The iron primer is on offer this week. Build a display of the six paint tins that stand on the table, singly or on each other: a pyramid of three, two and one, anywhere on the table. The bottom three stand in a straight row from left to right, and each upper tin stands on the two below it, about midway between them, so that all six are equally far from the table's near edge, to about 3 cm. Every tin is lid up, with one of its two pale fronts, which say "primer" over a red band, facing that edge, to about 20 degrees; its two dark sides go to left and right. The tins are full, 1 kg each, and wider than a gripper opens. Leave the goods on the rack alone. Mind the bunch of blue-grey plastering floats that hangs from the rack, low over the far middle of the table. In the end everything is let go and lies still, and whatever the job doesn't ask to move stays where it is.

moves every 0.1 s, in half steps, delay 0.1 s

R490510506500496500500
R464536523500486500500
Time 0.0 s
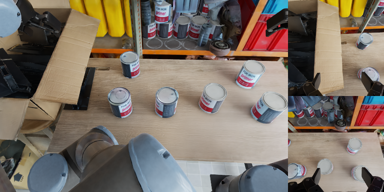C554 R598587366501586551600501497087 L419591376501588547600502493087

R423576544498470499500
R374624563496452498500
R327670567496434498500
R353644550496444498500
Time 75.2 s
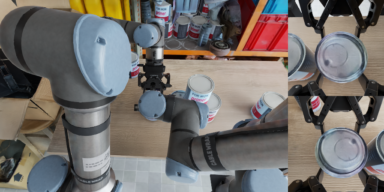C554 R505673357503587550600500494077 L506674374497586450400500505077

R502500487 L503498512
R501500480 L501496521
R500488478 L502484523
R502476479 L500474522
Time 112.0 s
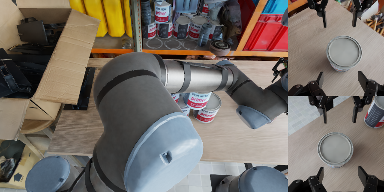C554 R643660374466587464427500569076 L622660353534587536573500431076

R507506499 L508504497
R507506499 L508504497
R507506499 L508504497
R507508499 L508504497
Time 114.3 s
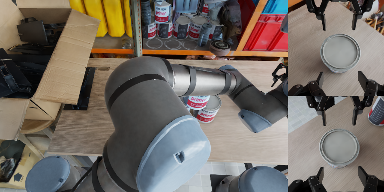C554 R644666371466587464427500569076 L626666352534587536573500431076

R493546488 L510546507
R492546489 L509546509
R490538488 L510536512
R486528487 L513526515
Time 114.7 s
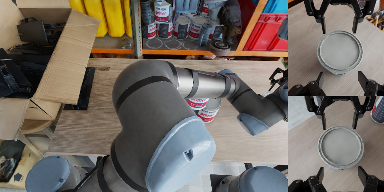C554 R643671370466587464427500569076 L627672352534587536573500431076

R485516486 L513514515
R485508486 L514508518
R488502488497500501500 L510502516
R489498490 L508498515
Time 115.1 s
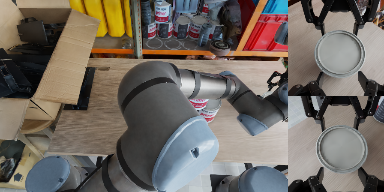C554 R642674368466587464427500569076 L629674354534587536573500431076

R491498491 L505494513501498498500
R491498491 L504492511
R493496492 L504488511
R495492493 L504484511
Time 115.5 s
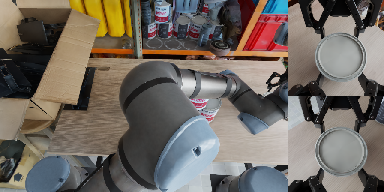C554 R641674367465586463427500569076 L629674355534587536573500431076

R495488493 L504480511
R495486493 L503476512
R495480493 L503470512
R493474492 L501464512
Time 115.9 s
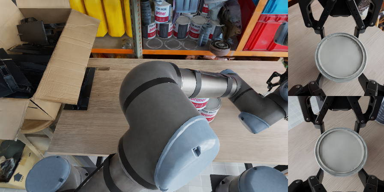C554 R641673367466587464427500569076 L629673355534587536573500432076

R493466492 L503454512
R493460492 L503448512
R493456492496500503500 L503444512503498495500
R493452492 L503440512
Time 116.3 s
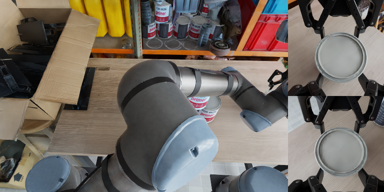C554 R641670367466587464427500569076 L629670355533587536573500432076

R493460492 L503448512
R493470492 L502458514
R493480492 L502468514
R493488492 L502476514
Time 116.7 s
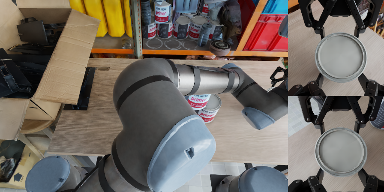C554 R641666367466586463427500569076 L630666355534587536573500432076

R493492492 L502480514
R493494492 L503482512
R493494492 L503482512
R493496492 L503484512
R493496492 L503484512
R493496492 L503484512
R493496492 L501484512
R493496492 L501484512
R493496492 L503484512
R493496492 L503484512
R493496492 L503484512
R491494491 L498482513504502497500
R488490492497504501500 L496478513
R484486492497506501500 L488474514504506497500
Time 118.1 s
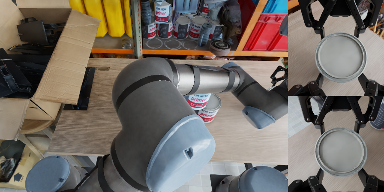C554 R641665367465586463427500569076 L630665355534587536573500432076

R480480490497510501500 L484468514502510496500
R474474489497514501500 L478464514502512496500
R470470490499516502500 L471460513501516498500
R465466490499518502500 L469458514501518498500
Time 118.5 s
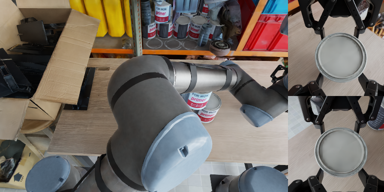C554 R640663367464586464430500571076 L628663355536587535570500429076

R463466489499518502500 L466456515501518498500
R462464490499518502500 L464456514502518496500
R461464490499518502500 L464454514502518496500
R461464490497520501500 L465454512504518497500
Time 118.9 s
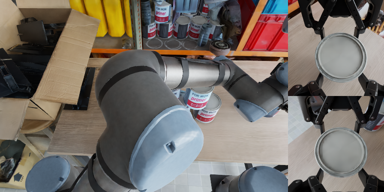C554 R636660367462586468435500576076 L624659356538587532564500424076

R461464490497520501500 L465456512504518497500
R461464490497520501500 L465456512504518497500
R461464490497520501500 L465456512502520496500
R461462490499518502500 L465456512502520496500
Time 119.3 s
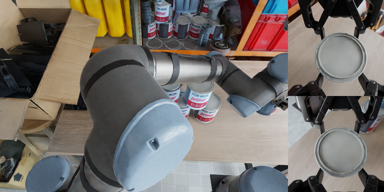C554 R633656366459586471442500581076 L619655357541587529558500419076

R461462490499518502500 L466456510502520496500
R460462491499518502500 L466456510502518496500
R458462491499518502500 L466456510501518498500
R458462491499518502500 L464456509501518498500
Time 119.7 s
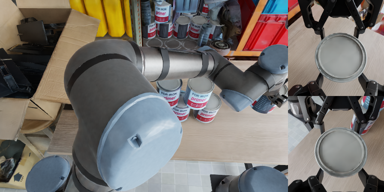C554 R629652366457587474448500586076 L615651357543586526552500414076

R458464491499518502500 L464456509501518498500
R458464491499518502500 L464456509501518498500
R457462492499518502500 L465456507501518498500
R457462492499518502500 L465456507502518496500
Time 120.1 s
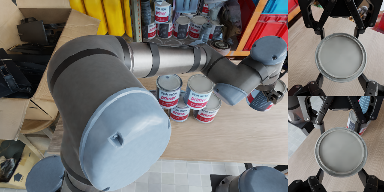C554 R625648365455587477455500589076 L610647358545587522545500411076

R457462492499518502500 L465456507502518496500
R457462492499518502500 L465458507502518496500
R457462492499518502500 L465458507501518498500
R457462492499518502500 L465458507501518498500
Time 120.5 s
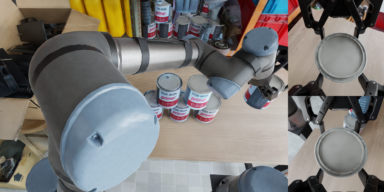C554 R621644365454587481462500592076 L606643359547586519538500408076

R456462494499518502500 L467458508501518498500
R456462494499518502500 L466458506501518498500
R456462494501518503500 L466458506501518498500
R456462494501518503500 L466458506501518498500
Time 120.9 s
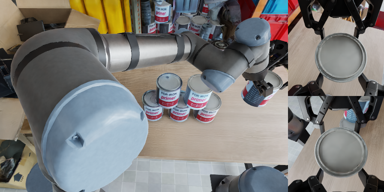C554 R618639364453587484469500595076 L602639359548587515531500405076

R456462494501516503500 L466458506501518498500
R456462494501516503500 L466458506501518498500
R455462496499516502500 L466458506502518496500
R455462496499516502500 L467458504502518496500
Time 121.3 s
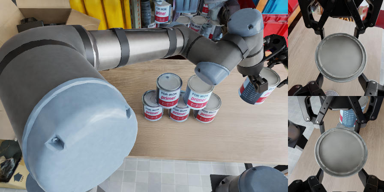C554 R614635364451586488476500597077 L597635360548587512524500403076

R455462496499518502500 L467460504502518496500
R454462493499518502500 L467460504501518498500
R453460495501518503500 L467460504501518498500
R453460495501518503500 L467458504501520498500
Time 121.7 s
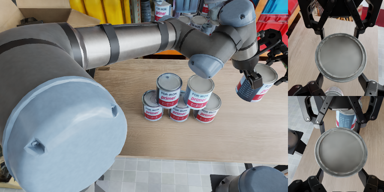C554 R609631363451587491483501598077 L593631361549586509517500401076

R455460496501518503500 L469460505501518498500
R455460496501516503500 L469460505501518498500
R455460496501516503500 L470460503501518498500
R454460498501516503500 L470458503499518497500
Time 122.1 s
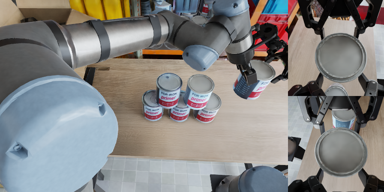C554 R605627363450586495490500600077 L588627362550587505510500400076

R454460498501516503500 L470458503499518497500
R453458497502516501500 L468458502499518497500
R453458497502516501500 L470458503499520497500
R453458497502516501500 L470458503501520498500
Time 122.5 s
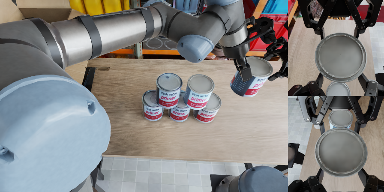C554 R601623362450586498497501600077 L584623362550587501503500400076

R454460498501516503500 L470458503502518496500
R454460498501516503500 L470460501502518496500
R453460497501518503500 L470460501502518496500
R453460497501518503500 L470458501499518497500
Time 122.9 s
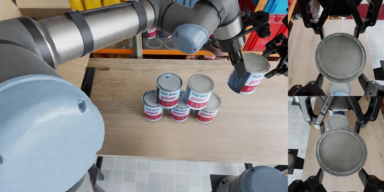C554 R597619362450587502504500600077 L580619363550587498496500400076

R453460497501518503500 L470458501499518497500
R450464498501518503500 L468464502499520497500
R448468497501518503500 L466468501499522497500
R445474498503520504500 L463472502499522497500
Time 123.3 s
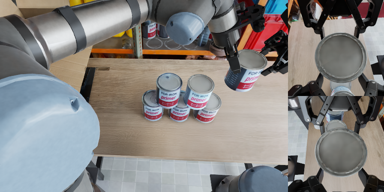C554 R592615361450587505512501599077 L576615364550587494488500401076

R444476497504520502500 L463476502501524498500
R444480497504522502500 L462480501502524496500
R442482496504522502500 L462482501500524496500
R442486496502522501500 L462486501500524496500
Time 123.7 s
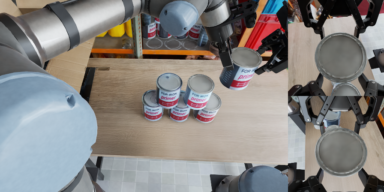C554 R587613361451586510520500598077 L570613365549587490479500402076

R441486498502522501500 L461488503499524497500
R441488498501522503500 L461488503499524497500
R441488498501522503500 L463488502499526497500
R441488498501522503500 L463488502499526497500
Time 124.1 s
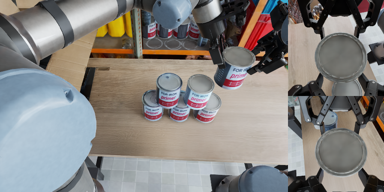C554 R581612360452587515530500595077 L565613366548587485470500405076

R441488498502522501500 L463488502499526497500
R441488498504522502500 L463488502499524497500
R441488498504522502500 L464488500500524496500
R441488498504522502500 L463490502500524496500
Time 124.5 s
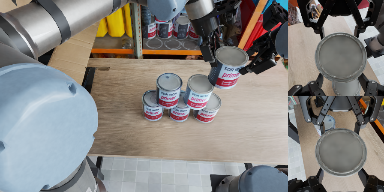C554 R575612359454587519539500592077 L560612367546587480460499408076

R440488500502522501500 L462490501500522496500
R440488500501518503500 L462490501499518497500
R441488502501514503500 L461490499499514497500
R441488502501510503500 L459490498499510497500
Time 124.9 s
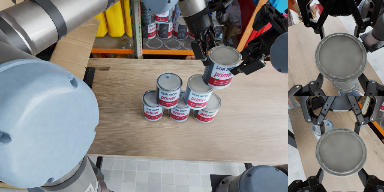C554 R570611359456587523547500588077 L555612368544586476452500412076

R441488502504506502500 L459490498501508498500
R440490504 L457490497501506498500
R440490504 L457492497
R439490506 L455492496
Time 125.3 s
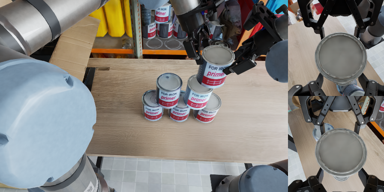C554 R564611359457587525550500586077 L549611368543586474449500414076

R440490504 L457492497
R440490504 L457492497
R440490504 L455492496
R440490504 L455492496
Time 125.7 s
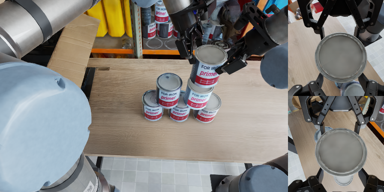C554 R558611359457587526551500586077 L543611368543587474449500414076

R440490504 L455492496
R440490504 L455494496
R440492504 L455496496
R440492504 L455496496
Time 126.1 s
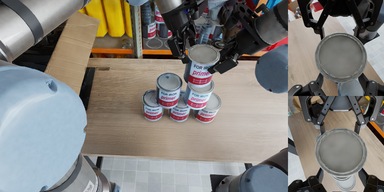C554 R552610359457587526551500586077 L537610369543587474449500414076

R440494504 L455496496
R449504504 L463508498
R455516505 L470520497
R465522503 L482526496
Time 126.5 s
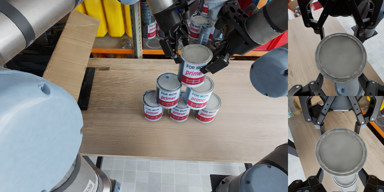C554 R546610359457587526551499586077 L532610369543587474449500414076

R474524503 L491528496
R481524502 L498528495
R486522502 L500526496
R488520503 L503524495
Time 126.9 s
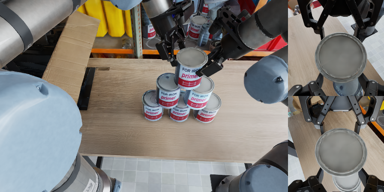C554 R544614359457587526551499586077 L529614369543587474449500414076

R489516504 L504520495
R489514504 L504518495
R490510502 L506514496
R490506502 L507510495
